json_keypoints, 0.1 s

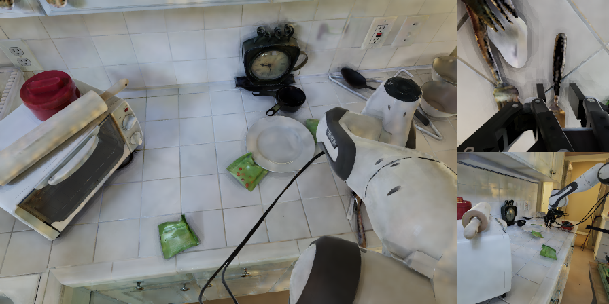R 530 -440 18, 13 -13 -98, 78 63 2, 31. Camera 171 33 763, 52 -13 -84, -24 -97 0
{"arm": {"points": [514.4, -423.7, 135.9, 509.9, -455.6, 17.5, 549.4, -423.9, 18.3]}}

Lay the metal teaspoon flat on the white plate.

{"arm": {"points": [518.3, -426.2, 131.3, 515.1, -461.4, 13.9, 554.0, -429.5, 14.1]}}
